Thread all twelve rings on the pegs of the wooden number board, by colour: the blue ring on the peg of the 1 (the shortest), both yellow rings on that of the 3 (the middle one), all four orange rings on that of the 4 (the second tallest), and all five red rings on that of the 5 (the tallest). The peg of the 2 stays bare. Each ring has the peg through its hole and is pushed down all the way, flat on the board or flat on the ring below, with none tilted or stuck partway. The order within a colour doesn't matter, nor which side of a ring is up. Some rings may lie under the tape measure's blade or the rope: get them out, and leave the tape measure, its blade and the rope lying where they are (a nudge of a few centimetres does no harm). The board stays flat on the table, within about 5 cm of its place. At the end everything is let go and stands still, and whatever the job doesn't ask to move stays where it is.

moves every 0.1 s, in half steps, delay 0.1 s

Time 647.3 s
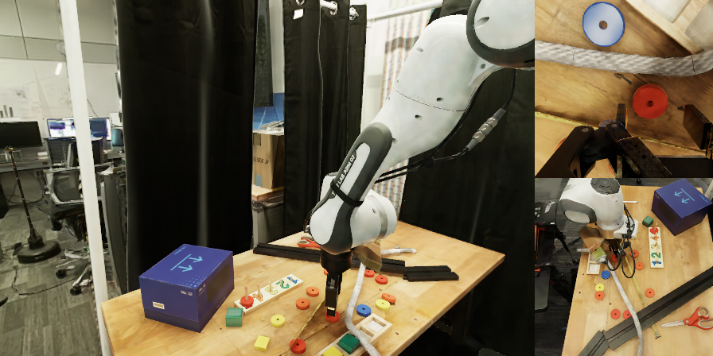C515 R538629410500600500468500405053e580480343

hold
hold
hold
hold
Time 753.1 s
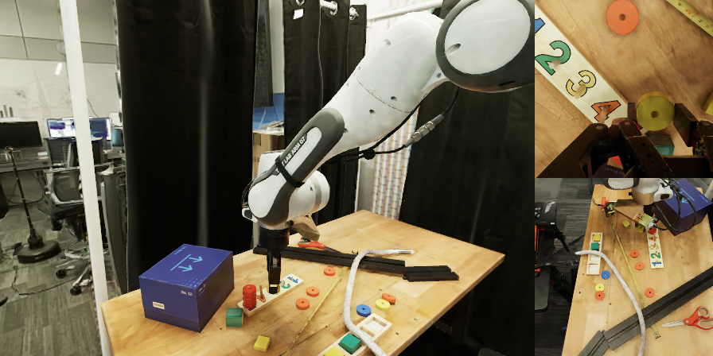C515 R501616418498600499503499400035e570487345

R501532596
R495542560
R493532528
R493516512
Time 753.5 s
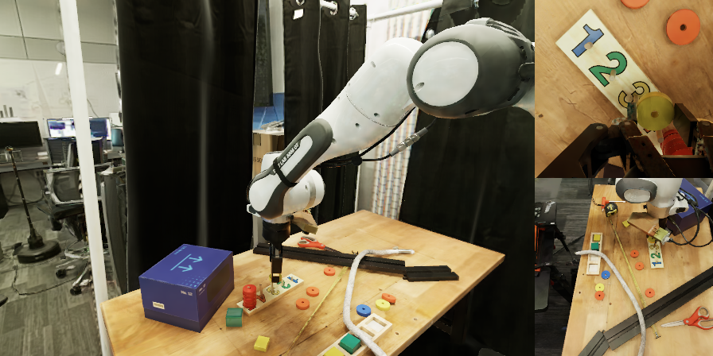C515 R503622432499600499503499400035e567494353

R496502508
R496492506
R498490504
R500492502
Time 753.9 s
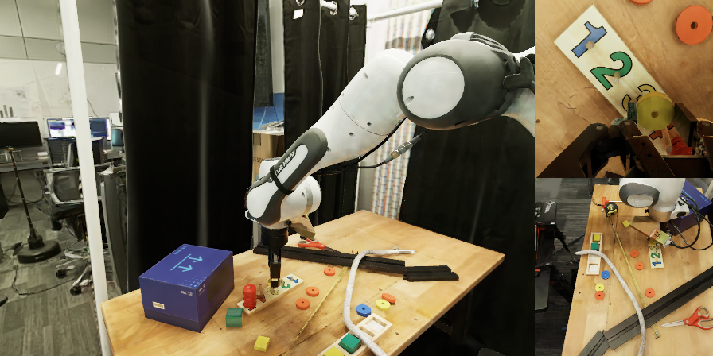C515 R502625433499600499503499400035e566497355

R500492502
R500492502
R500492502
R500492502
R500490502
R500492502
R500492500
R502492500
R504494498
R504494498
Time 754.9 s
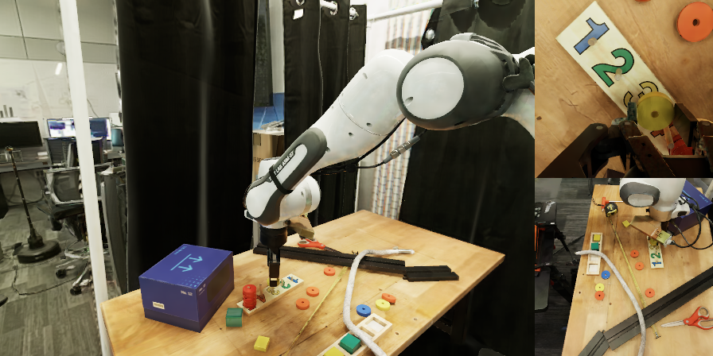C515 R501624433499600499503499400035e566497355

R504496498
R504496498
R504496498
R502496498
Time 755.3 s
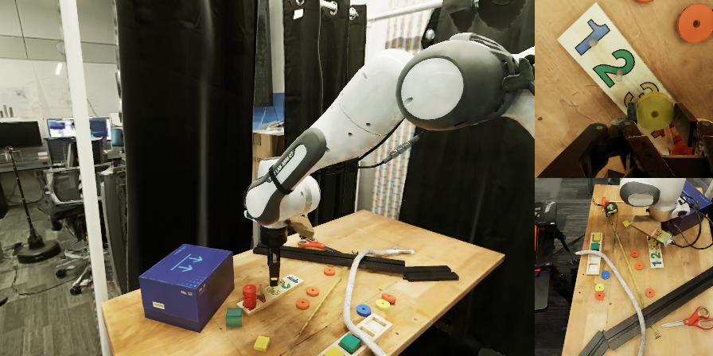C515 R502624433500600499503499400035e565497354

R502496498
R500496498
R500496498
R500496498
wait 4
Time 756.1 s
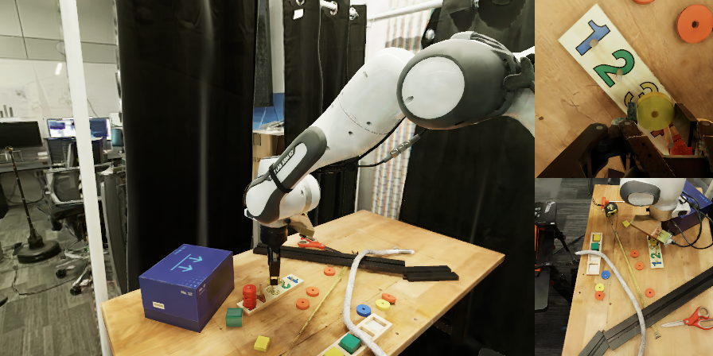C515 R502624433500600499503499400035e565497354

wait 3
R502502500
R502502502
R500504502
R498504502
R498506502
R500506504
R498506504
R496508502
R498508504
R498510506
R496510506
R494510504
R496512506
R498512508
R496514508
R494514508
R494514508
R496514510
R494516510
R492516510
R492514510
R491510512
R491508512
R491508512
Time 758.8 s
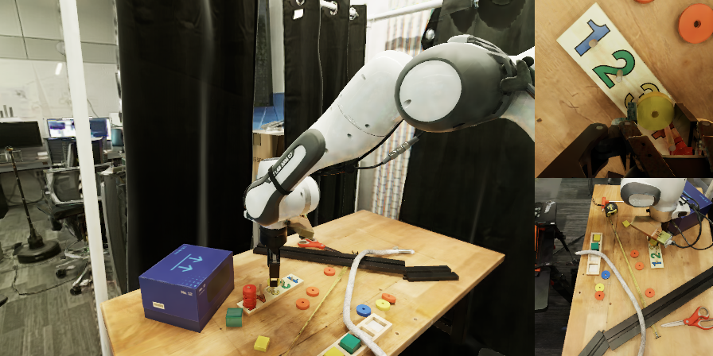C515 R502625434500600499503499400035e565498355

R494508510
R496508508
R498508506
R498508506
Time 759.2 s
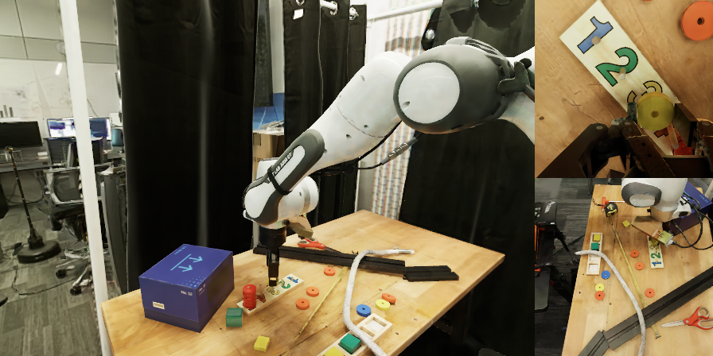C515 R501625434500600499503499400035e565498355

R498508504
R500508504
R500506502
hold
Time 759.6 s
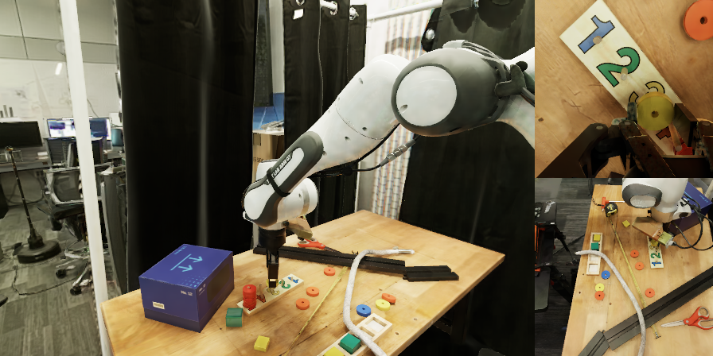C515 R501626434500600499503499400035e564499356

R498494504
R498492502
R500492500
R500494498
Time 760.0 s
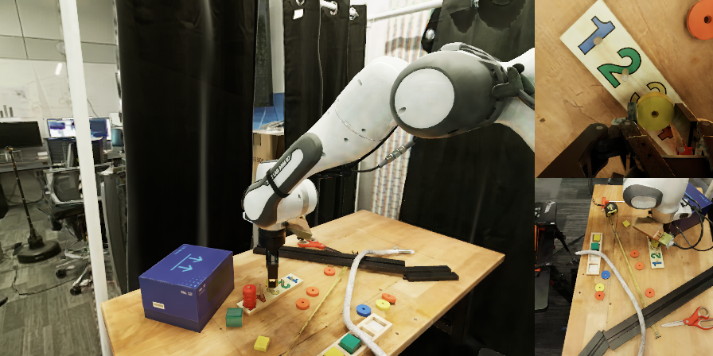C515 R501626435500600499503499400035e564500356

R500496496
R502496496
R502496496
R502496496
R502496496
R502496496
R502496496
R502496496
R502498496
R502498496
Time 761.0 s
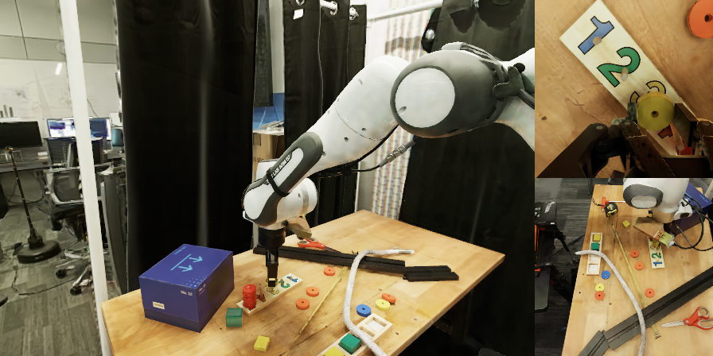C515 R500626435500600500503500400035e564499356

R504500496
R504500496
R504500496
R502500498
hold
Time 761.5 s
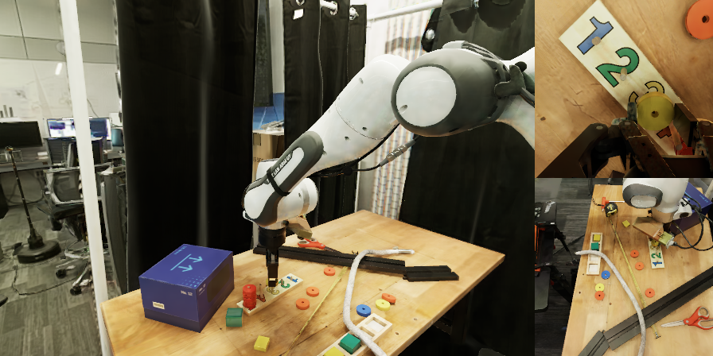C515 R501626435500600499503499400035e564499356

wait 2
R496508504
R492516510
R492526510
R491536512
R491544512
R491546514
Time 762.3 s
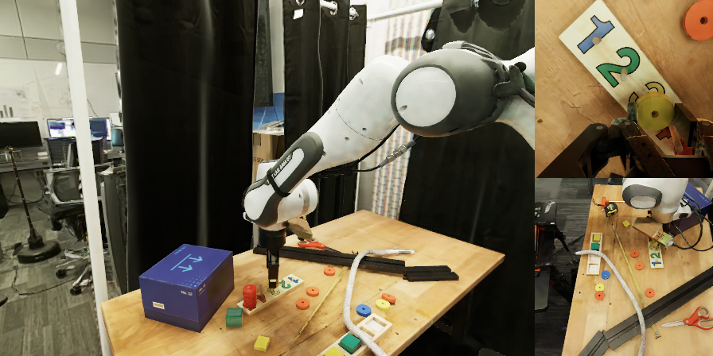C515 R501627434500600499503499400035e564499356

R489538515
R487528517
R485520519506500502517
R483516519506500502517
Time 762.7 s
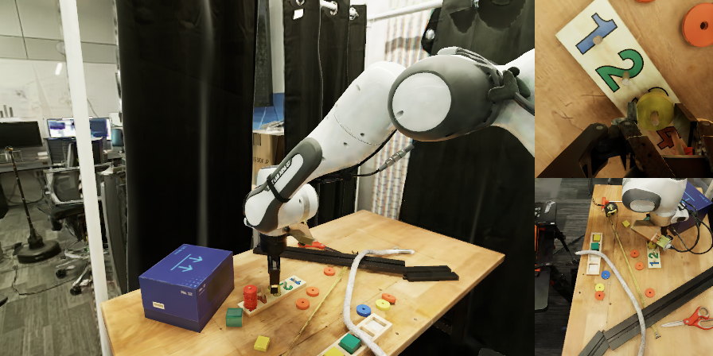C515 R502630433501600497503497400036e564501357

R485516519506500502516
R485516519506500502507
R487514517
R489512513
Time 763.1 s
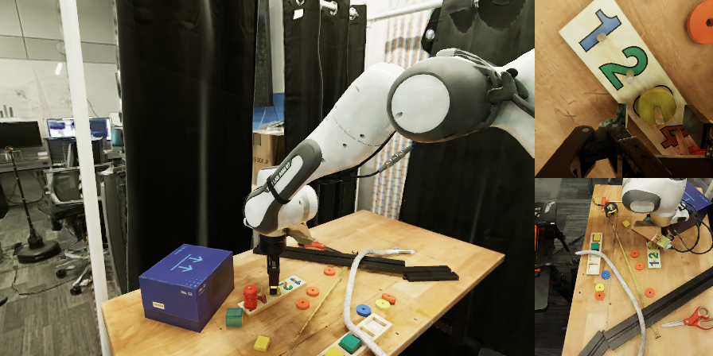C515 R501631434500600499503499400052e563501357

R492508510
R496502506
hold
hold
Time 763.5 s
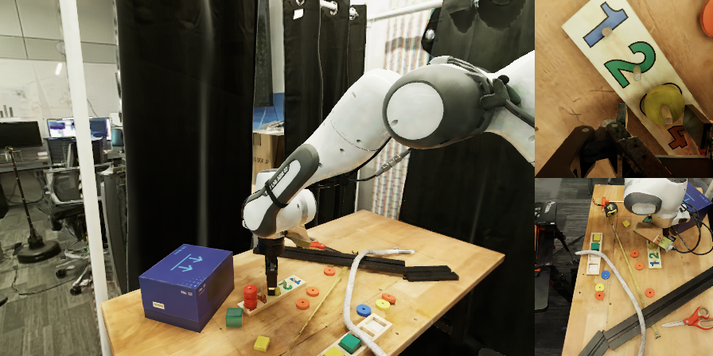C515 R500632436500600500503500400052e563503358

R502496498
R504496498
R504496498
R506482496
R506466496
R510434495
R515406489
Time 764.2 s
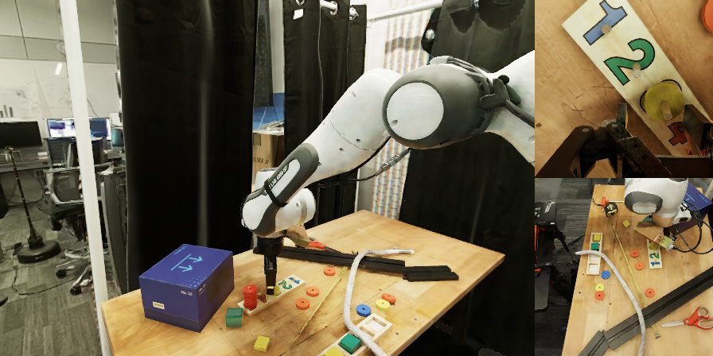C515 R499631437499600501503501400052e563503357

R551408479498498498500
R588420466496494496500
R643454453496484496500
R681482443494472496500
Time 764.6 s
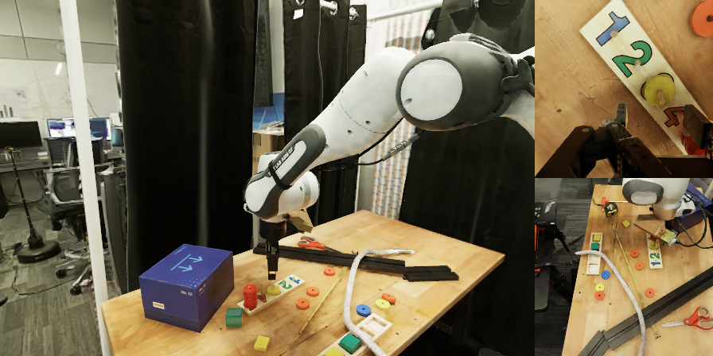C515 R503620437499600502503502400052e567496354

R703498438496462498500
R709502436498454500500
R706500432500448500500
R698498430500444502500
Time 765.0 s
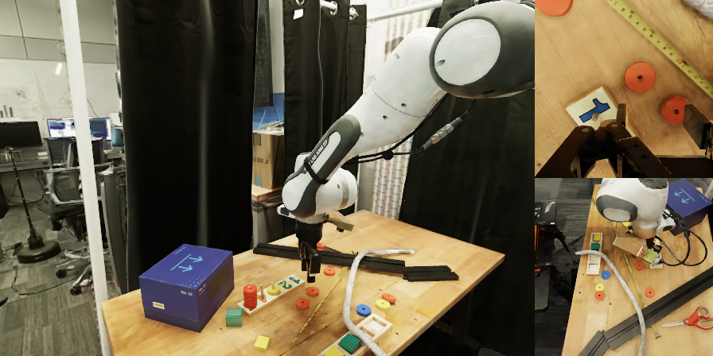C515 R530622433501600499518499402052e577487352

R690496427502444502500
R686496429502444502500
R659504436502448502500
R633510443502452502500
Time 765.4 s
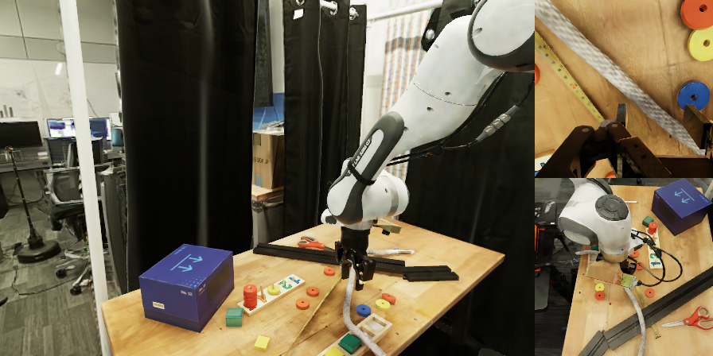C515 R562625426501600499544499410052e589480349

R588516454502462502500
R552518465502470502500
R523514475502478502500
R507510482502484502500
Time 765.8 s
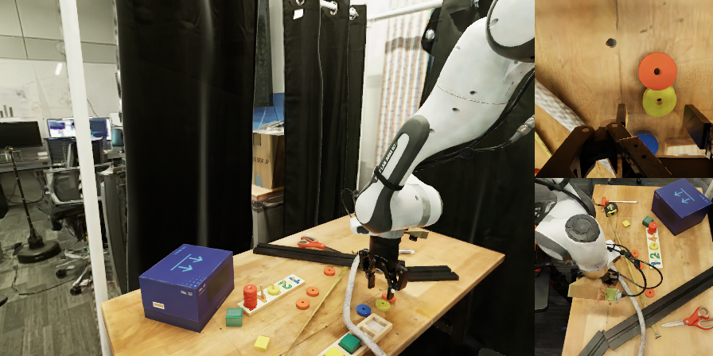C515 R573628422501600499555499417052e594478348

R503504488502490502500
R502502490500492502500
R504502492500492502500
R504500492500494502500
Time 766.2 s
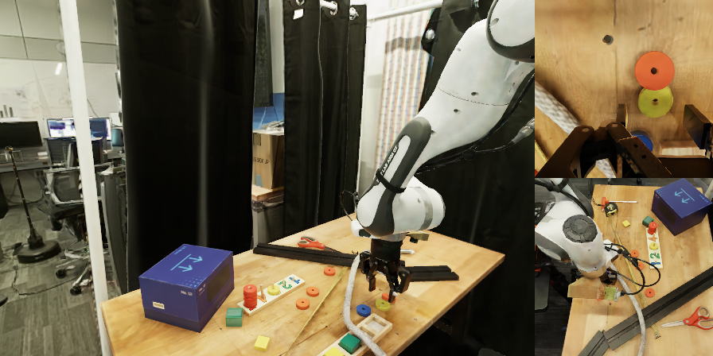C515 R573629421501600500558499418052e594478348

R504500492500494502500
R504500492500494502500
R504500494
R502498494
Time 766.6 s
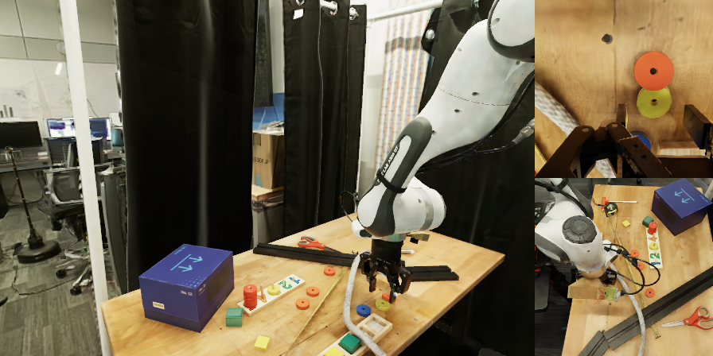C515 R574629421500600499559499419052e595478348

R500498496
R498496498
R498496498
R500494500
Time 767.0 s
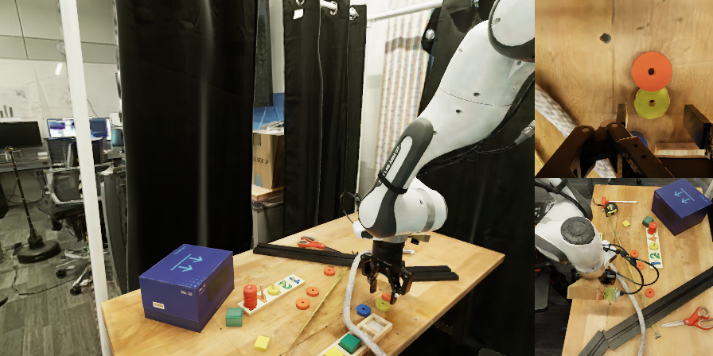C515 R574630420500600499560500420052e595478348

R500496500
R500496498
R500496498
hold
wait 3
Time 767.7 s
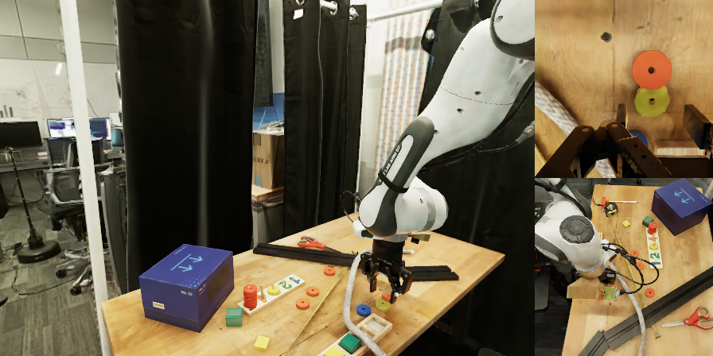C515 R574629420500600500560500420052e595477348

hold
R502512500
R502522500
R502532502
R502540504
R500542506
R500540508
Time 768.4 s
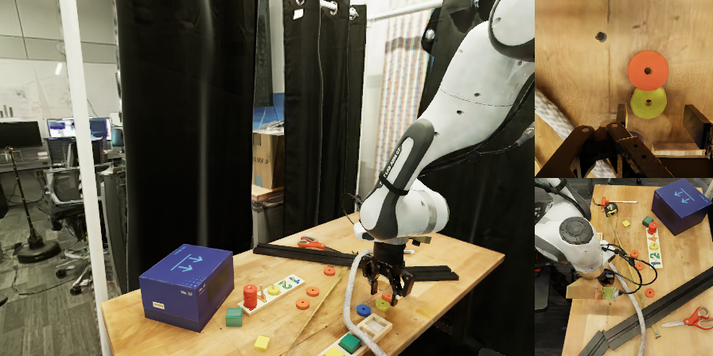C515 R574631419500600500560500420052e595478348

R498532508
R496524510
R496520510
R495516512
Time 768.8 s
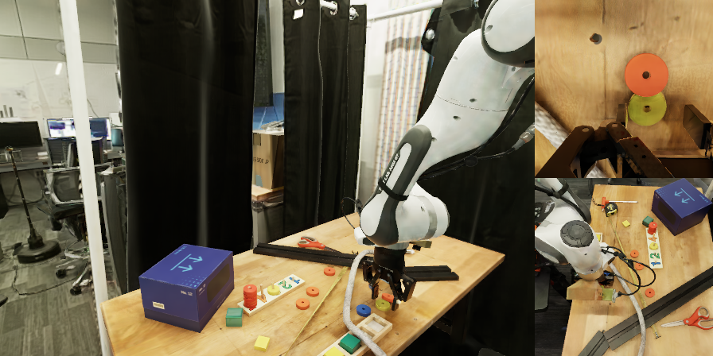C515 R575633419500600499560499420052e594479350

R495516512
R496516510
R496512510500500500476
R496508508500500500476
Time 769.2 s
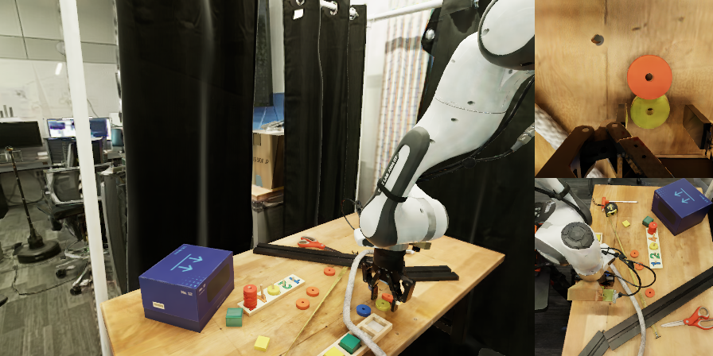C515 R575635419500600500560500420051e594480351

R498502504500500500479
R498500502500500500489
R498498492500500500493
R497496484500500500493
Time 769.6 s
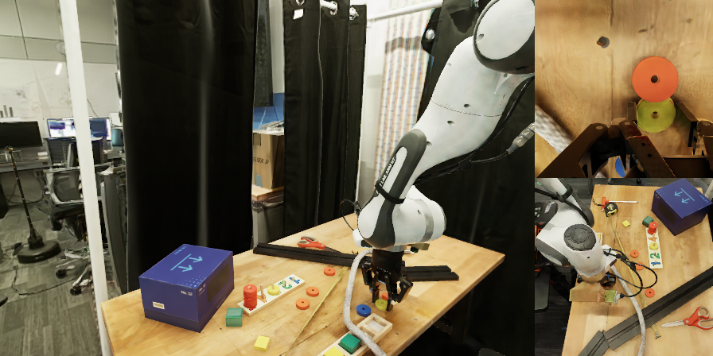C515 R574636421500600500560500420036e594481353

R493496476500500500493
R492496470
R494496470
R496496470
R498500470
R497502472
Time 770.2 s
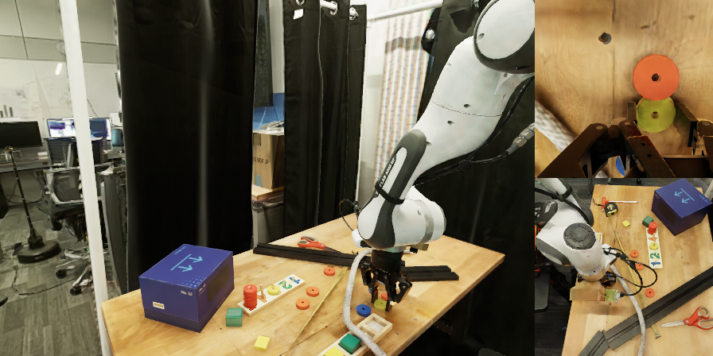C515 R573636420499600500560501420036e594481352

R497502472
R497502472
R497502472
R497502472
R497502472
R497502472
R497502472
R497502472
R497498480
R497494486
R495494480
R491494474
R491494474
R493494474
R495498474
R495502474
R497502474
R497502474
R497502476
R497502476
R497502476
R497502476
R497502476
R497502476
R497496482
R497492488
R495492482
R493492476
R493492476
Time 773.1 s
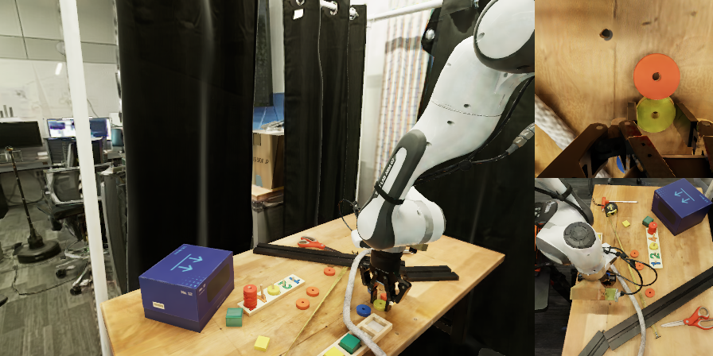C515 R573636420499600501561501421036e593481352

R495492478
R497496478
R499502480
R499502480
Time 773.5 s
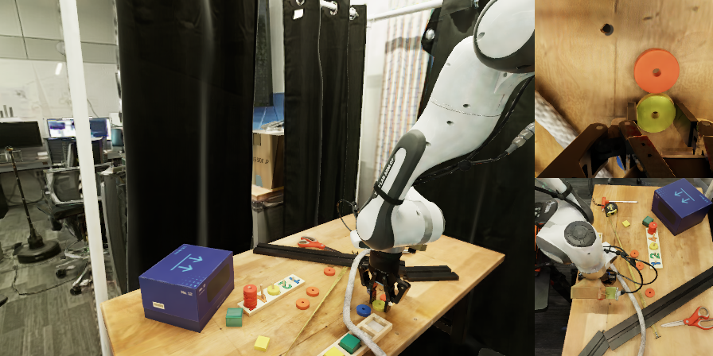C515 R572636420499600501561501421036e593481352

R499502480
R499502480
R499502480
R499502480
R501502482
R501502482
R501502482
R501488482
R501474484
R499442488
R498408494498504498490
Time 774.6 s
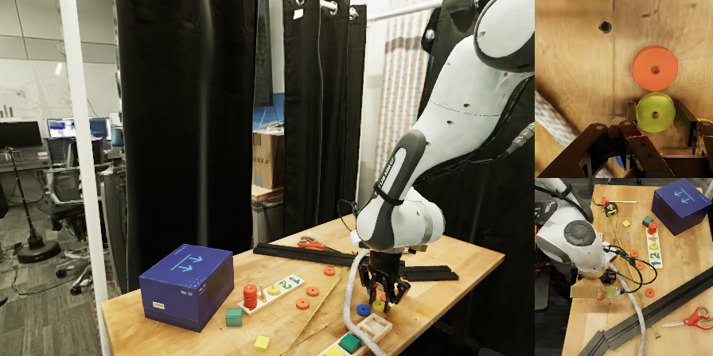C515 R571635419499600500561501421036e593480350

R468396506498510498490
R441394515500516498490
R397416525500524496490
R364442531498530496490
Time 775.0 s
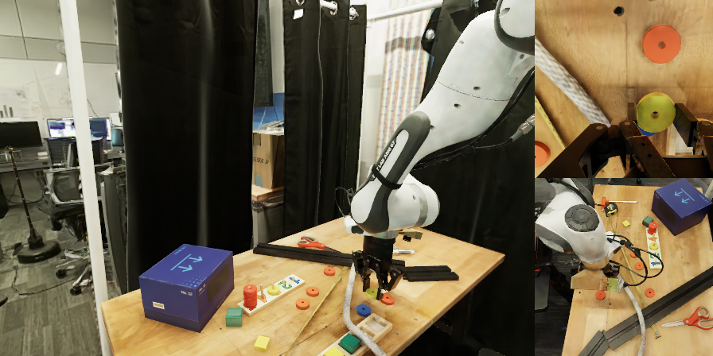C515 R565625420498600500556501417036e593477345

R346462538498536494490
R338476544498542494490
R337486552498544494490
R337492558498546492490
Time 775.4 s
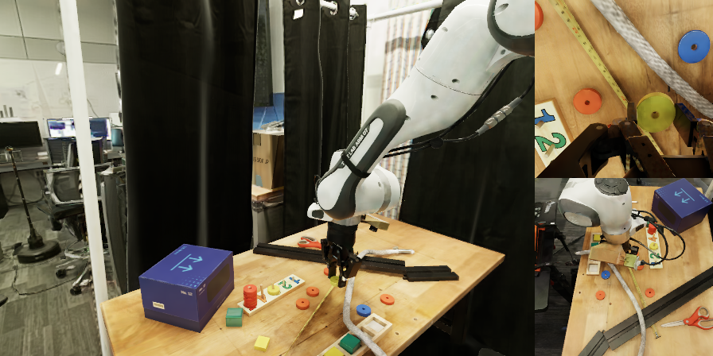C515 R540618422497600500540502408036e587478344

R339494562498546492490
R341494564498544492490
R365506561498540492490
R389518558500536492490
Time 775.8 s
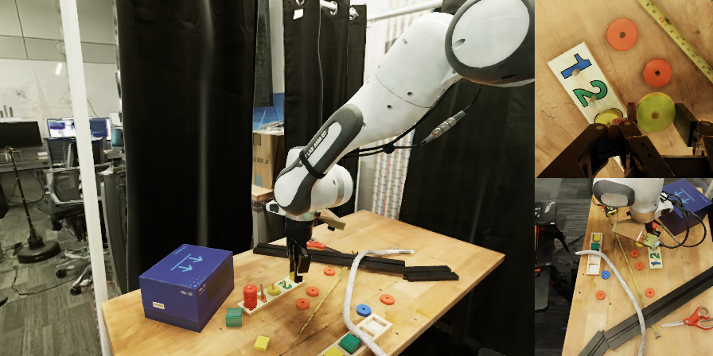C515 R514616426496600500519500402036e576485349

R435530549500528492490
R468534542501520490490
R494526534500512492490
R505516528500508492490
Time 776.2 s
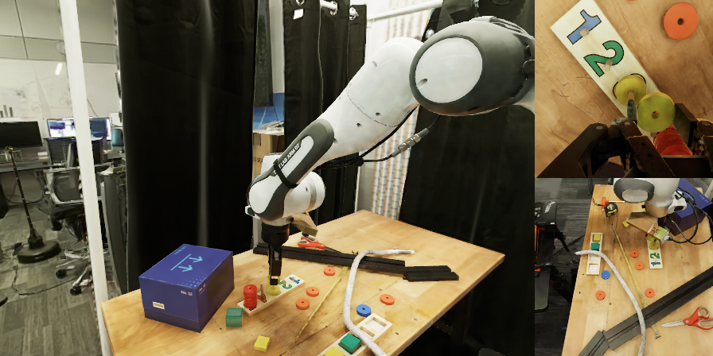C515 R501622430497600499506500400036e568493353

R509504524500506494490
R509498520500504494490
R509496518502502494490
R509496516502502494490
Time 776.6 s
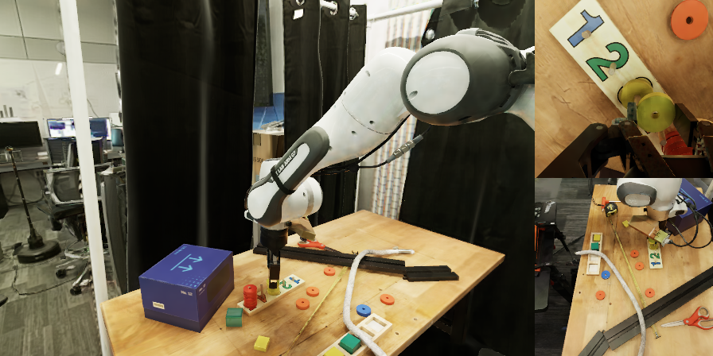C515 R501624431498600499504499400036e567496354

R509494516502502494490
R507494516502502494490
R507492518502502494490
R507492518
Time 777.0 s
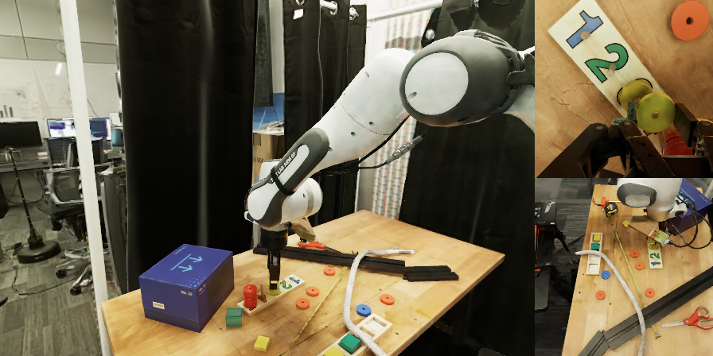C515 R501625431498600499504499400036e566496355

R507490518
R509490516502502494490
R509492514
R508494508
R506498504
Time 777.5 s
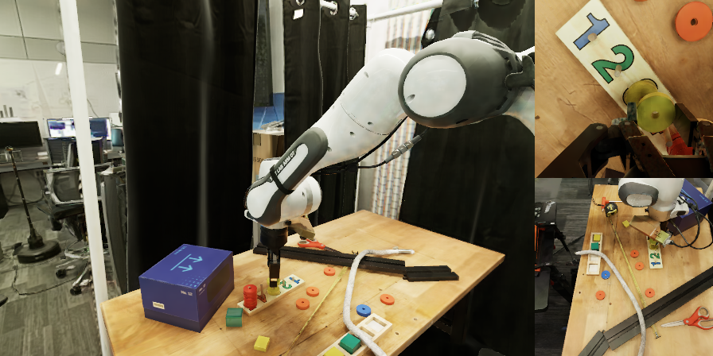C515 R501624433499600500503500400036e566497355

R504500502
hold
hold
hold
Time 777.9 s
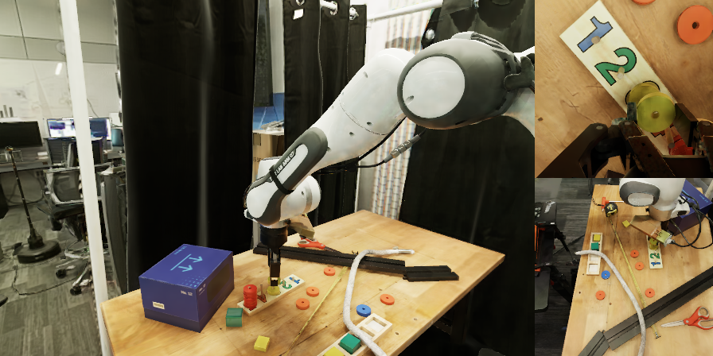C515 R502624433500600500503500400036e566497355

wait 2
R502500500
R502502502
R502504502
R498504500
R500504500
R500504502
R498504502
R496504502
R498504504
R498504506
R498504504
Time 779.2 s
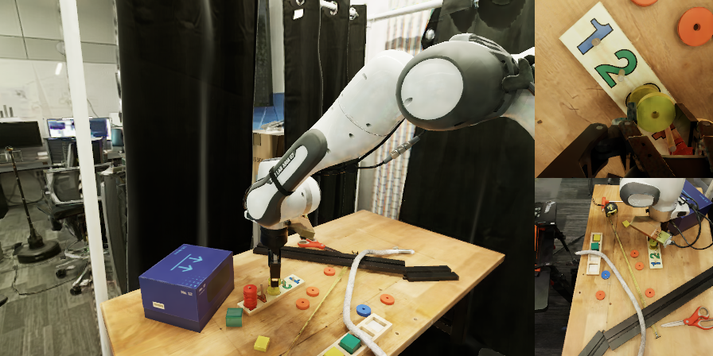C515 R502625434501600500503500400036e565497355

R496504502
R496504504
R498504506
R496504504
R496504502
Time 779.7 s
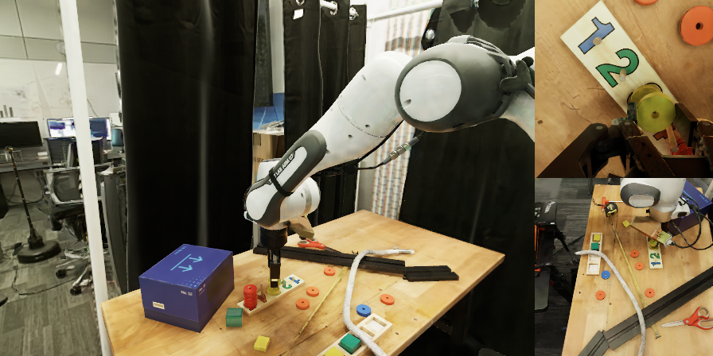C515 R502625434501600500503500400036e565498355

R498504504
R498504504
R498504504
R498504504
R498504502
R498506502
R498506502
R498504502
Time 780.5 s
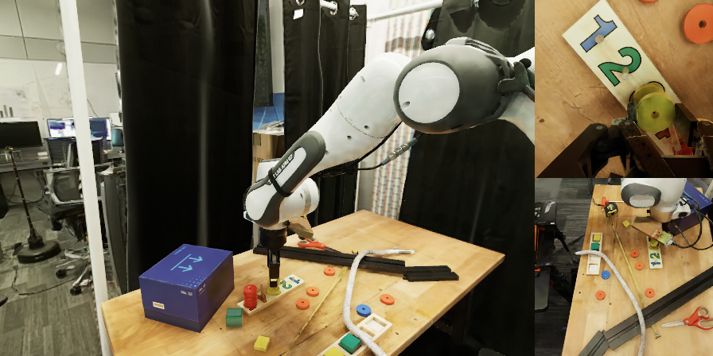C515 R502626434501600500503500400036e565498355

hold
hold
hold
hold
